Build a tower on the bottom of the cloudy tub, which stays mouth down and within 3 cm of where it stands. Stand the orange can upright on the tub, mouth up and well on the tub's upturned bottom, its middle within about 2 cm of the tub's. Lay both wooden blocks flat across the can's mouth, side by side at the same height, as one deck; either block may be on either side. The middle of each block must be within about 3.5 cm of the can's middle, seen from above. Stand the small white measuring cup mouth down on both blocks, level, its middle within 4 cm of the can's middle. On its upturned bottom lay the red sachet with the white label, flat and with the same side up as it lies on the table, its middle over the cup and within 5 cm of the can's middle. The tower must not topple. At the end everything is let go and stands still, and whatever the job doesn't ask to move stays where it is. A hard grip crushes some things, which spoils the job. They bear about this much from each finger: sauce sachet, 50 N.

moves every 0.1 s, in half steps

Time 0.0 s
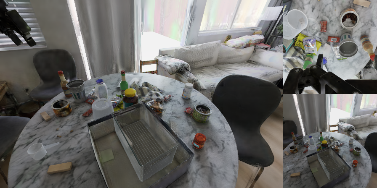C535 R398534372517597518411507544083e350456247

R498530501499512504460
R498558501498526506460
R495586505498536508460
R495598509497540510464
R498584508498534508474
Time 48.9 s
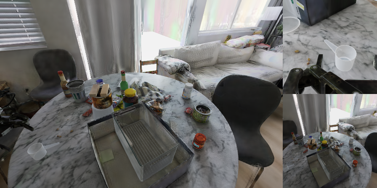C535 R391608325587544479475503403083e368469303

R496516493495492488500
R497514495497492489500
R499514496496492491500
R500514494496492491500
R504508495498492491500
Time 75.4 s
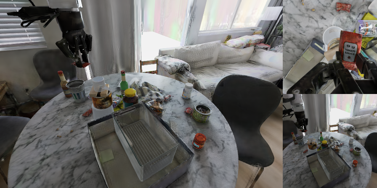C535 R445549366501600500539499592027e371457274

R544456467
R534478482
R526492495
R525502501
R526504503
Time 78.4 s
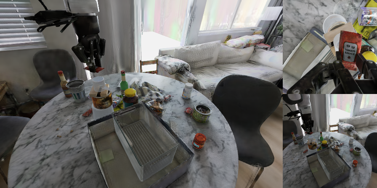C535 R459551361500600500538500592027e380458274

R512530493
R512544493
R512552495
R509546498
R509538498
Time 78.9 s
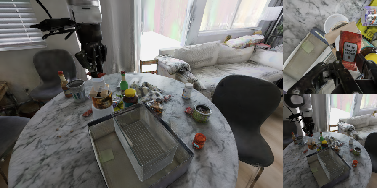C535 R459557360499600498538502593027e383459275

R506524500
R506516500
R506510500
R506510500
R504510499503500497522
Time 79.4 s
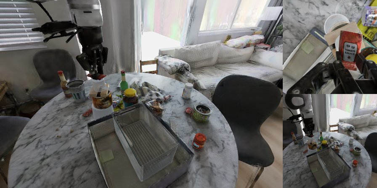C535 R459558360499600499538502592027e383459275

R504510499503500497522
R505508497503500497522
R503506497503500497513
R502502494
R500498494
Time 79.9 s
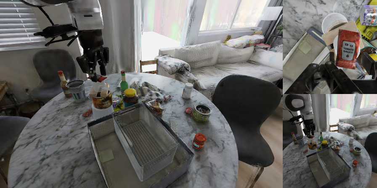C535 R460560361500600500538500592048e383459275

R500494494
R499492496
R499494498
R497496497
hold
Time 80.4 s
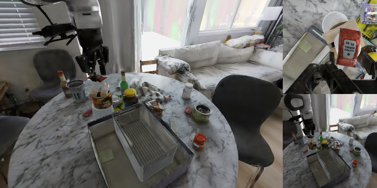C535 R460559360501600500538499592048e382459275

hold
R498476501
R499450502
R491412493
R484382483
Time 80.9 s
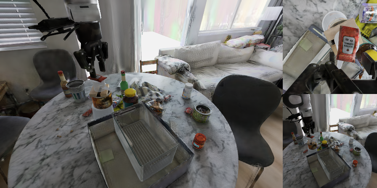C535 R460553359502600501538498592048e379458274

R476372475
R469376469
R475414477
R483452485
R491482493498498506500
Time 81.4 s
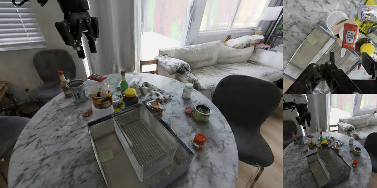C535 R457535355504600501538498592048e368456272

R494498498498498508500
R498502501500500508500
R498500501500500508500
R499500504500500506500
R500498506
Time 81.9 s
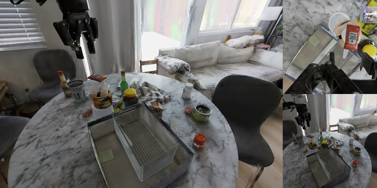C535 R456536354502600500538499593048e368456272

R502496507
R502496507
R501498504
hold
hold
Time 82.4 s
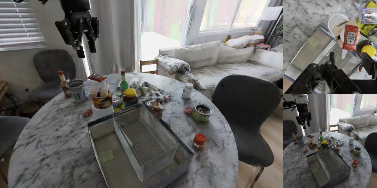C535 R457535355500600501538499593048e370456272

hold
hold
hold
hold
hold
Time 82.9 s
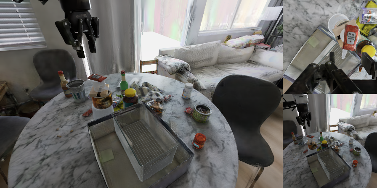C535 R457535355500600501538499593048e370456272

hold
hold
hold
hold
hold
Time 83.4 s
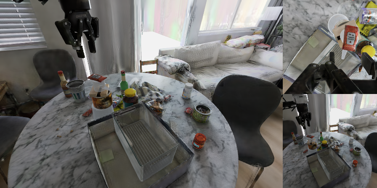C535 R457535355500600501538499593048e370456272

done
